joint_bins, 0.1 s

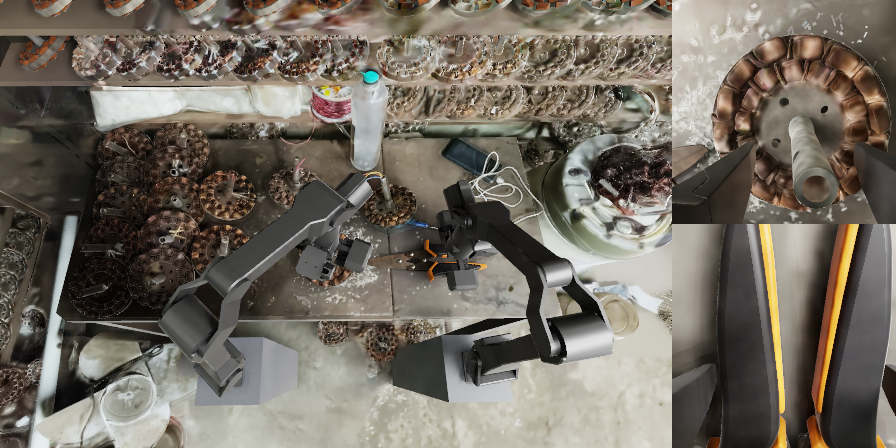R joints 9 93 51 -50 1 97, 247 -238 15, -3 -2 -100, -100 -3 3, 85. L joints -42 102 83 -73 0 161, 236 58 111, -2 1 -100, 40 92 0, 49. Camera 2 36 861, 37 0 -93, -1 -100 0

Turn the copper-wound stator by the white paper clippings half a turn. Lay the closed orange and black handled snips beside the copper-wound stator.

128 127 128 127 128 128 254 128 128 128 127 128 128 143
